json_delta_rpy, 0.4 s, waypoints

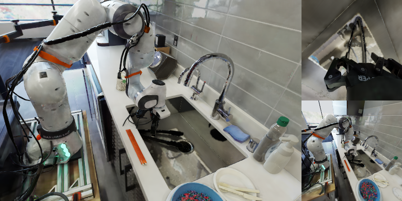R 474 90 46, 2 1 -100, 58 82 2, 88. Camera 125 -607 806, 33 75 -57, 93 -37 5

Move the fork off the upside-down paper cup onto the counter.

{"arm": {"position": {"x": -17.4, "y": 13.9, "z": 192.4}, "rotation": {"roll": -0.3, "pitch": 1.1, "yaw": -0.2}}}
